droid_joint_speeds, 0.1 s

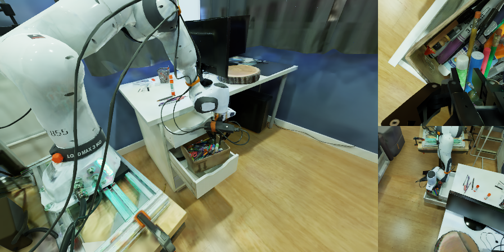R joints 7 64 -15 -102 41 160 -63, 560 -119 -169, -1 0 -100, -42 91 0, 25. Camera -40 -475 431, 59 57 -57, 66 -75 -7

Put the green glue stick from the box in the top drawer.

[0.00, 0.00, 0.00, 0.00, 0.00, 0.00, 0.00, 0.72]
